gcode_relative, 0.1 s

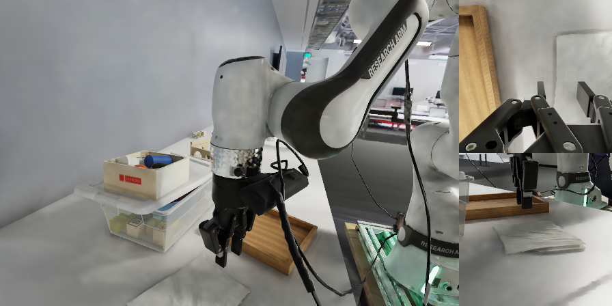R 439 247 52, -2 1 -100, 43 90 0, 40. Camera 363 617 368, 23 -93 -30, -96 -26 8

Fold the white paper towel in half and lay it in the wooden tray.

G4 P0
